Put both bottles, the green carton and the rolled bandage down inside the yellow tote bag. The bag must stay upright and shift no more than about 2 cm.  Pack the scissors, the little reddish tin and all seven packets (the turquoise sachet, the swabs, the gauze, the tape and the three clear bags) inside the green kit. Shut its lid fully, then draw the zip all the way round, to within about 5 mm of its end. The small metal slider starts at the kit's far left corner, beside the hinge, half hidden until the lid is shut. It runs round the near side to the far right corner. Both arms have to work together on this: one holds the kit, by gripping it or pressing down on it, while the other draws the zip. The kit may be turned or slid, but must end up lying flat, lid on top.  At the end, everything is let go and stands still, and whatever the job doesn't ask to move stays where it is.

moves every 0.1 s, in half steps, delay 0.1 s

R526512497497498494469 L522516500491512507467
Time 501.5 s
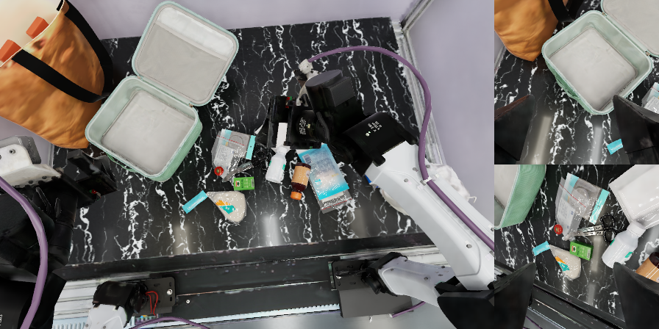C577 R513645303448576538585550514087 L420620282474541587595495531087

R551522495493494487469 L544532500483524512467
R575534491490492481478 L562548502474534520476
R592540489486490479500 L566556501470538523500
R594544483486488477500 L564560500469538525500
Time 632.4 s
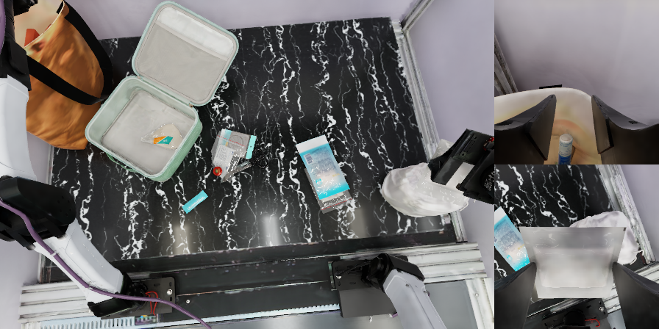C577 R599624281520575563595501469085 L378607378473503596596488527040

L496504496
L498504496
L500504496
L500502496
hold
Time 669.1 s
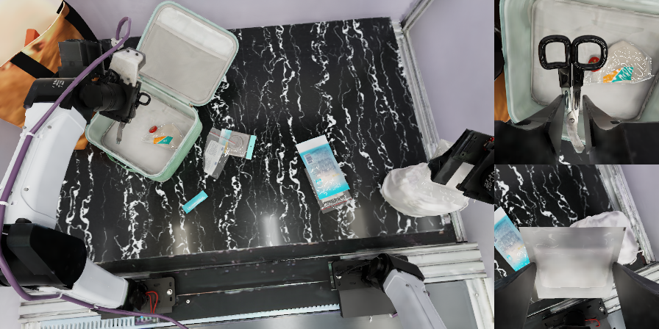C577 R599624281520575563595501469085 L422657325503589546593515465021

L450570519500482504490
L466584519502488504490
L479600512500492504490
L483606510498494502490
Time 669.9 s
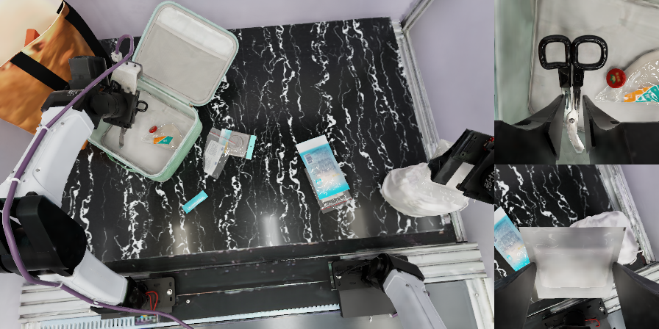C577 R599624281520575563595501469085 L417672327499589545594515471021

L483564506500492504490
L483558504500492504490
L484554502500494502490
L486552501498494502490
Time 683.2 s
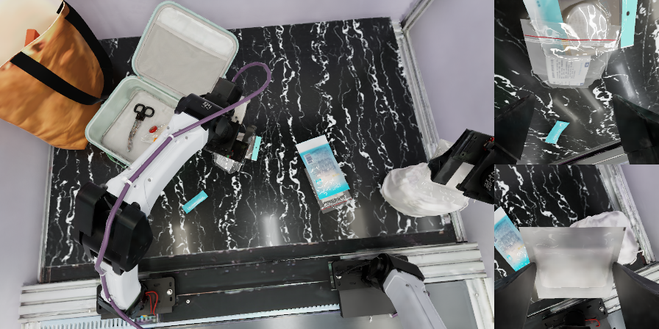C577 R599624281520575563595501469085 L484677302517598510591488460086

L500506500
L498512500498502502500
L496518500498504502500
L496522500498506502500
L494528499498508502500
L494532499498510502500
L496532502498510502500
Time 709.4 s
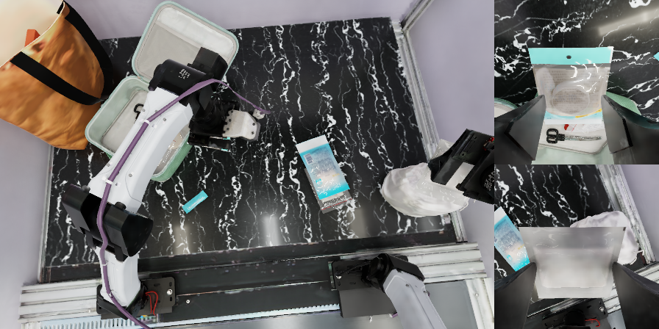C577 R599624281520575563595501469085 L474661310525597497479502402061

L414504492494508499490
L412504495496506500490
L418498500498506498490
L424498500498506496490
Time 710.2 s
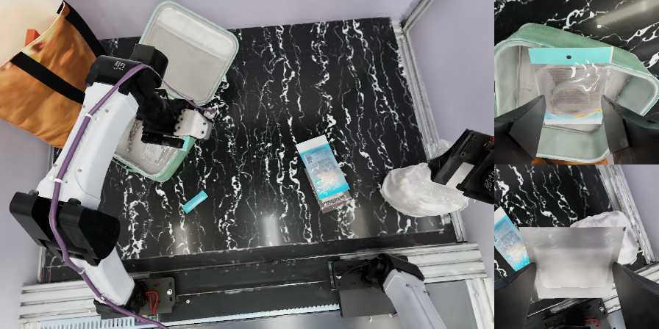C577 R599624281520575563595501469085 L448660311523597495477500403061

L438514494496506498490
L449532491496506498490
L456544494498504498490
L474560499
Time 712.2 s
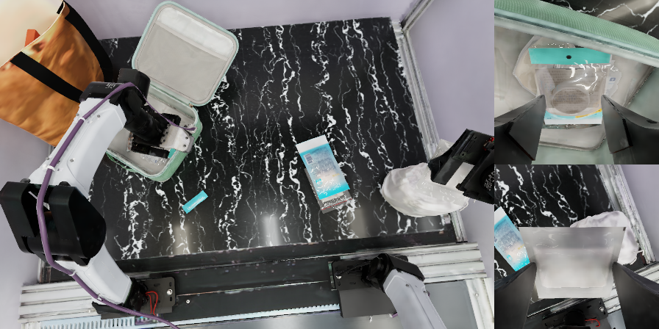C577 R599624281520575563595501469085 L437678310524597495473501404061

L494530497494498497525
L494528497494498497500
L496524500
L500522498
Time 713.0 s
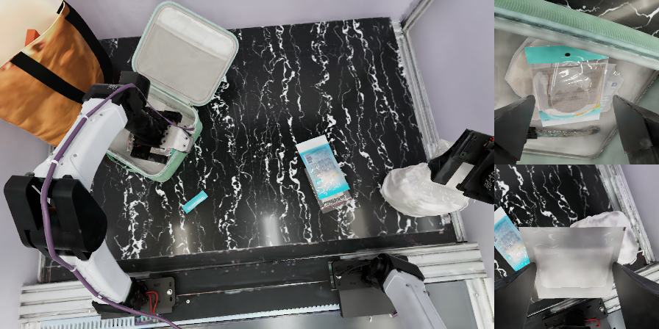C577 R599624281520575563595501469085 L436682310525597493474499403086

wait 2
L500466498
L500434500
L500402500
L500378500
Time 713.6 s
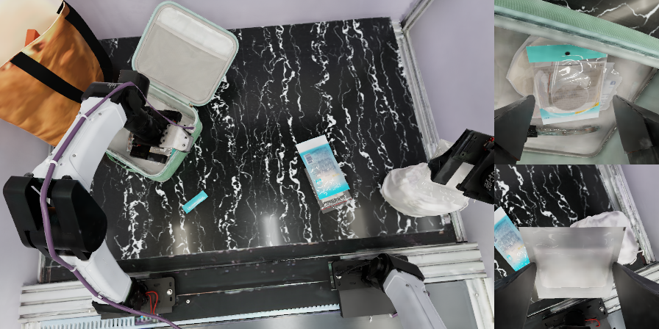C577 R599624281520575563595501469085 L437679310525597493474499403086

L506386480498496500461
L510398461496492500461
L525424434494480497473
L538434421498468496500
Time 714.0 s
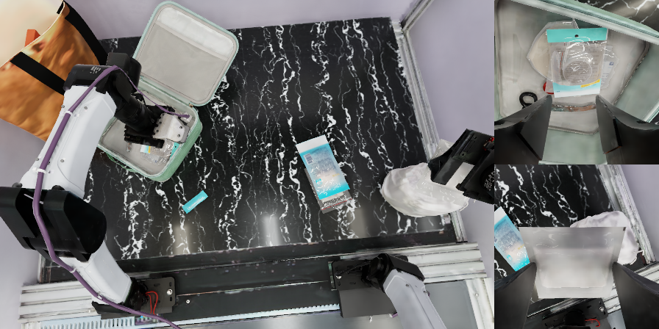C577 R599624281520575563595501469085 L437668312525597494475501403049

L551448411501458492500
L558460417505452492500
L559470433509448491500
L556476443511446491500
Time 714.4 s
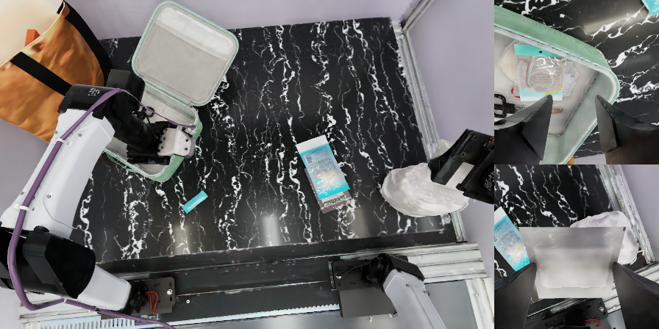C577 R599624281520575563595501469085 L443662295528596494491496401048

L555482449511444489500
L555482451513444489500
L555490455513444489500
L552498457513444489500
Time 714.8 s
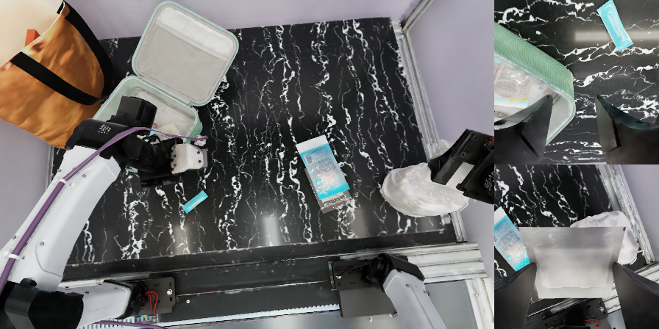C577 R599624281520575563595501469085 L450663283530595501513497401048

L548512465511442489500
L543524470513442489500
L536534483513444491500
L531532495515448493500
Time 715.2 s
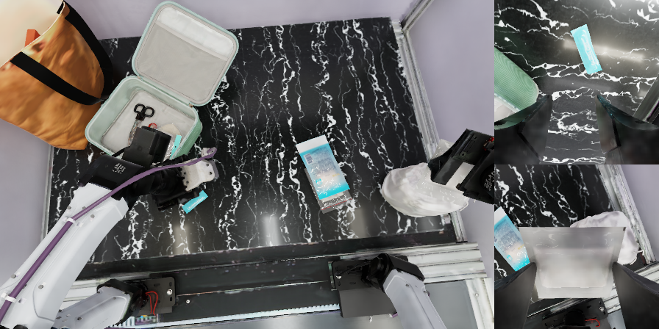C577 R599624281520575563595501469085 L456667274533594506532495405048

L527526509517454494500
L520508522519464496500
L518502524519470496500
L516498524519474496500
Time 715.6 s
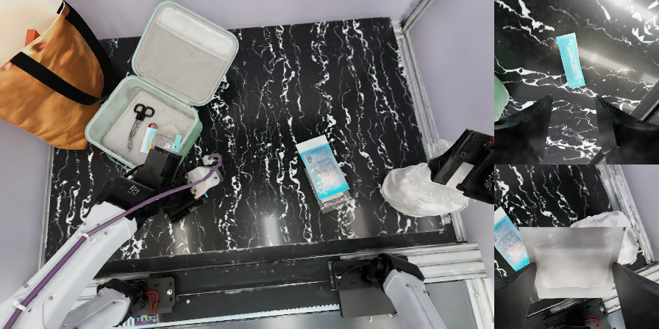C577 R599624281520575563595501469085 L459675268532594512550494414048

L514502517517476496500
L513502515516480498500
L512498517516480498500
L512496519516482498500
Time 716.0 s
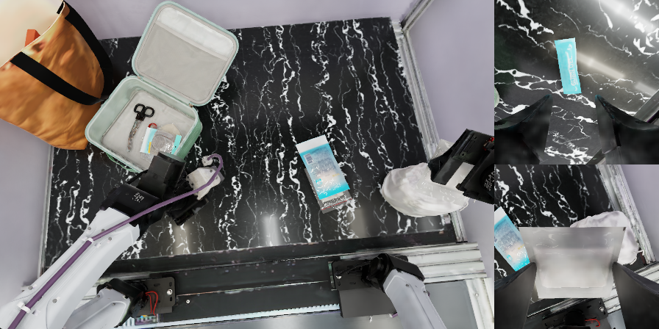C577 R599624281520575563595501469085 L460678267532594516557495418048

L512496519517482496500
L512496519517484496500
L510492521514486497500
L510486523514490497500
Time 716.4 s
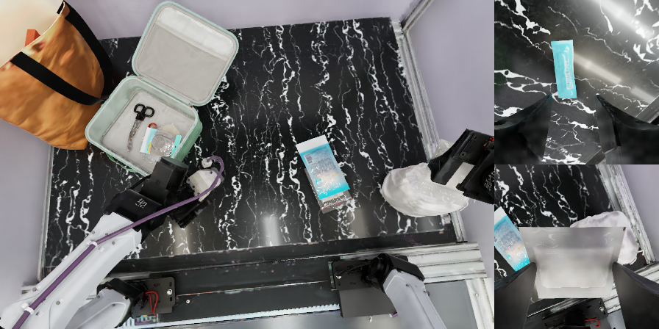C577 R599624281520575563595501469085 L461680266531593518561495421048

L510484525516492498500
L508484525514492499500
L506484523514494499500
L506482523514494499500
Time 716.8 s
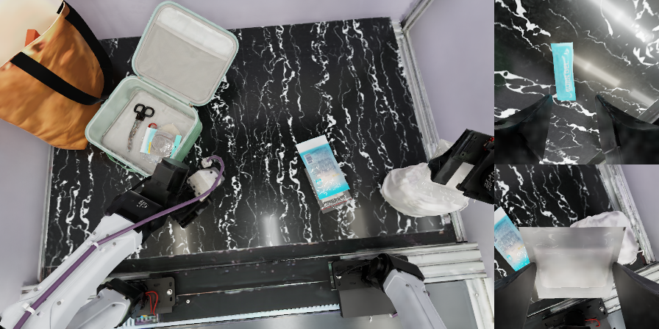C577 R599624281520575563595501469085 L461680266531593519562495422048

L506484521512494499500
L504486517510496499500
L503494510
L501496506
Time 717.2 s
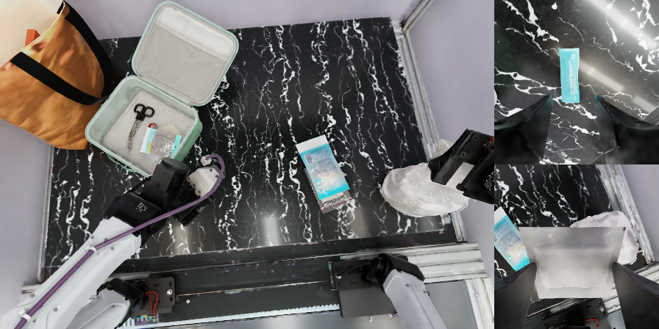C577 R599624281520575563595501469085 L462679269531592525564499423048

hold
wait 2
L502504500
L502510500
L502514500
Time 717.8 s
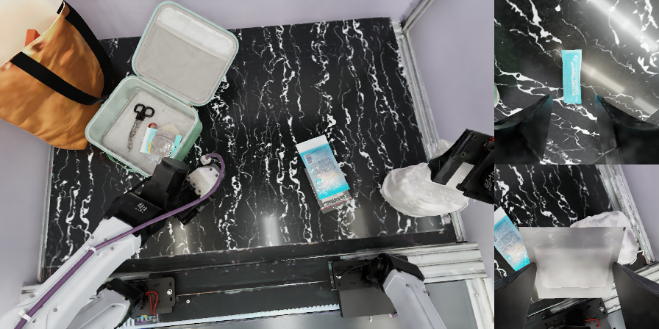C577 R599624281520575563595501469085 L462678269531592526565500424048

L500520500
L498528496
L497532492
L495536489494500503500
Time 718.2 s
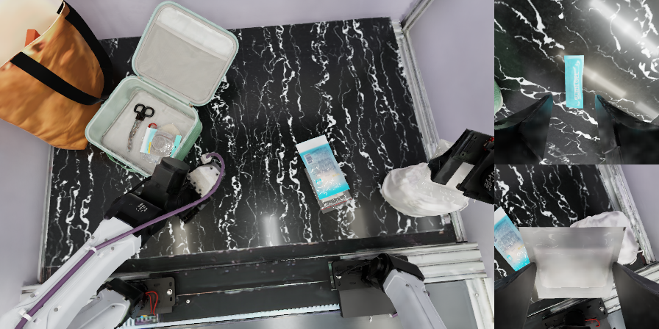C577 R599624281520575563595501469085 L463679270532590528564501424048

L495536491494500503500
L497536492494500501500
L495536491494500501500
L495536491494500501500
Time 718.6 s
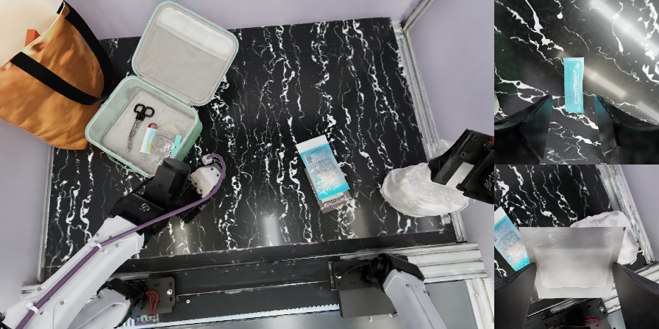C577 R599624281520575563595501469085 L463681270532591528564501424048

L495534491
L497536490
L497536490494502501500
L495534489494502501500
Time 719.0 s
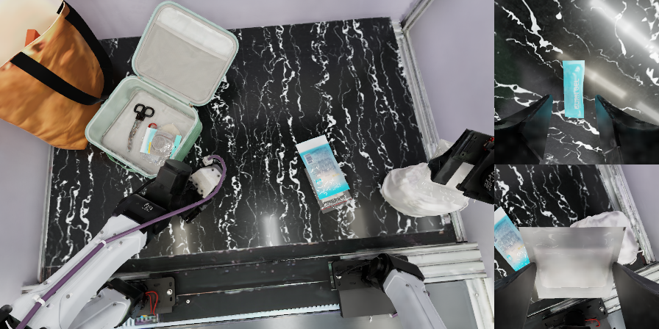C577 R599624281520575563595501469085 L463684271532591528564501424048

L495534489
L495536489
L497534490
L495536489494502501500
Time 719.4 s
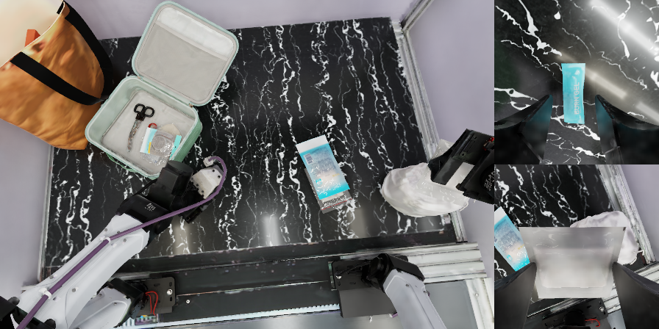C577 R599624281520575563595501469085 L463687271532591528564501424048

L495534489
L495534489
L495536487
L500500500500500500500
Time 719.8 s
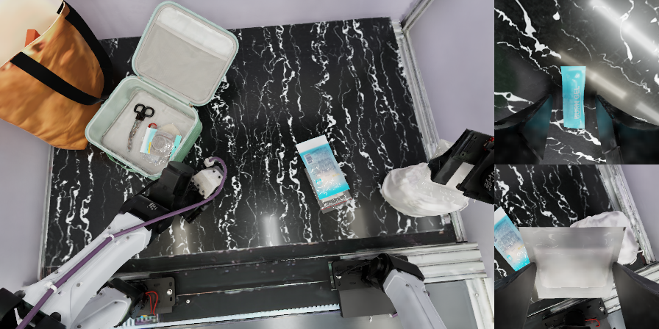C577 R599624281520575563595501469085 L463688271532591528564501424048

L500500500
hold
L496502498
L496502498498500500460
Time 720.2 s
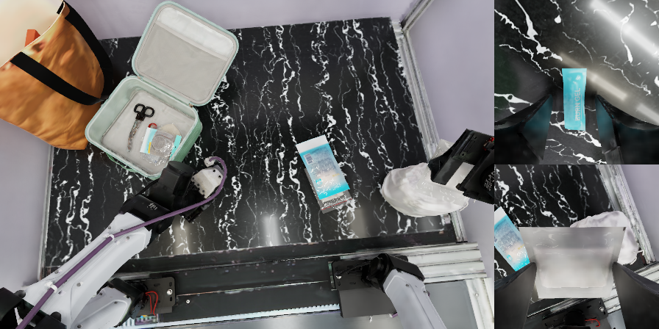C577 R599624281520575563595501469085 L463688271532590529564501424048

L496502498498500500460
L498502498498500500464
L498502496498500500478
L498502496498500500479
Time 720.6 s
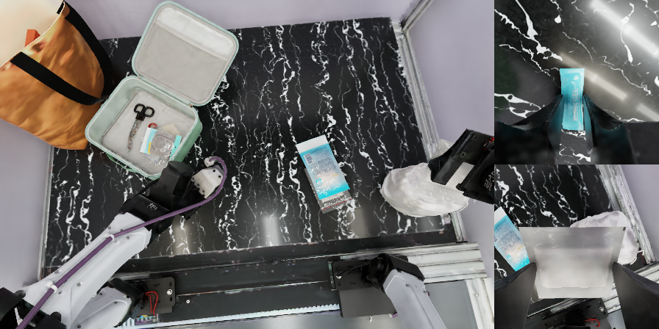C577 R599624281520575563595501469085 L463688271532590529564501424022

L498502496498500500479
L498486496
L500470496
L500444498
L502422502
L500438498
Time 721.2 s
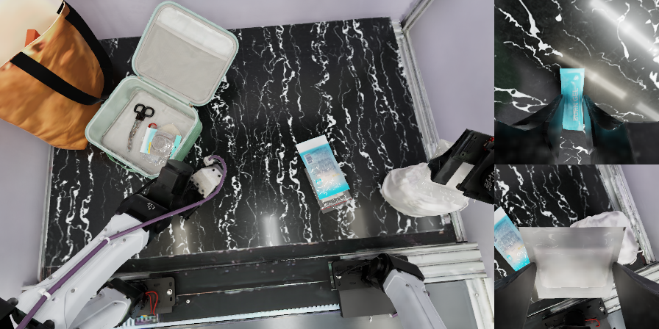C577 R599624281520575563595501469085 L463684272532590529564501424022

L497468492
L492498483494500503490
L494506483492500503490
L497504490
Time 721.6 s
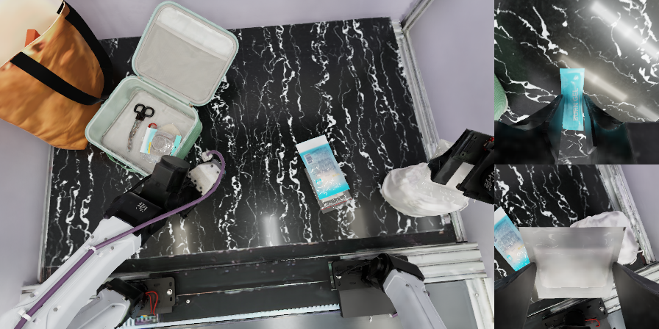C577 R599624281520575563595501469085 L463677272533590530564502424022

L497502494
L498502496
hold
hold
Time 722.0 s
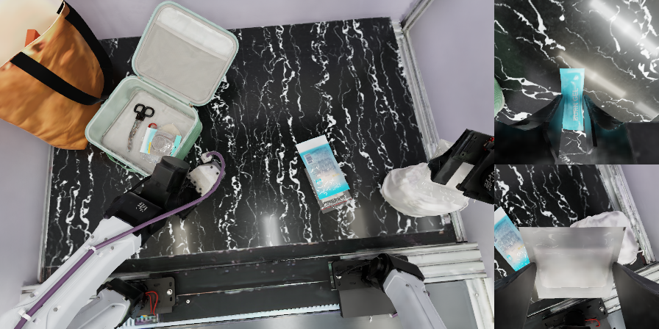C577 R599624281520575563595501469085 L463678271532591528564501424022

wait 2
L482466522500500502490
L460434542498498504490
L440410562
L427412563493502505490
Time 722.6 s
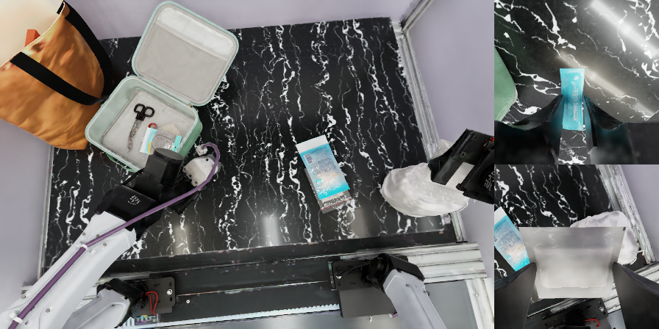C577 R599624281520575563595501469085 L460671276531590530567502426022

L425444543487506509490
L428468533483508510490
L451492511485510509490
L454498514485510507490
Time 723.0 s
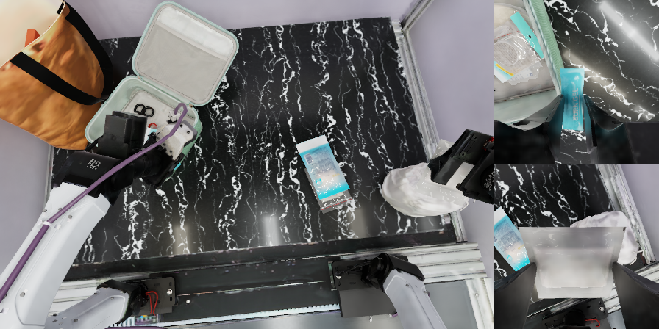C577 R599624281520575563595501469085 L449659288528591531570503429022

L456498520489510507490
L446496539489506505490
L439500548491504507490
L437504548491504505490
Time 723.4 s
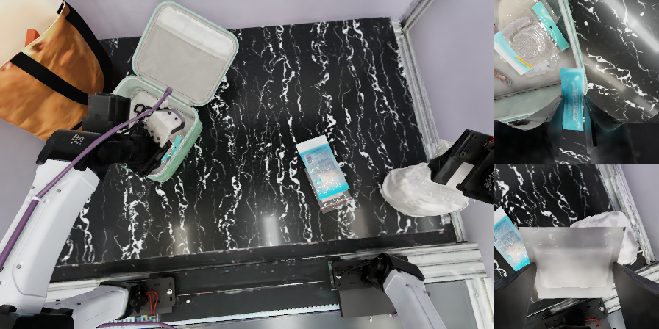C577 R599624281520575563595501469085 L442658294526593527570501428022

L439506544491506505490
L442506540491506505490
L446506541491506505490
L443506545491506505490
